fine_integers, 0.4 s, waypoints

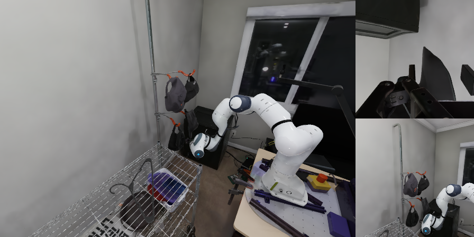R 688 -184 -120, 60 -73 -33, 76 65 -5, 61. Camera 153 785 752, 50 -70 -51, -81 -58 0
68830,-18402,-11964,7797,17953,-6261,6075

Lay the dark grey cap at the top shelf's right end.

70502,-20378,-12438,8079,18054,-6584,6051
